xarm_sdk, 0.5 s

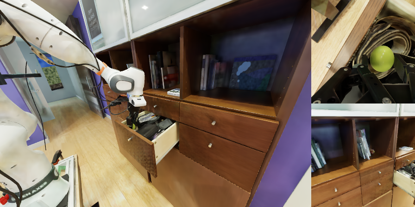R 436 17 -163, -18 15 -97, 75 66 -4, 46. Camera 237 -523 188, 55 75 -36, 79 -61 -8
arm.set_servo_cartesian([435.5, 17.5, -163.3, -177.7, -13.1, 130.5])
arm.set_gripper_position(447)

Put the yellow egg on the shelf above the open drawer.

arm.set_servo_cartesian([434.9, 20.9, -167.0, -179.3, -13.0, 130.9])
arm.set_gripper_position(450)
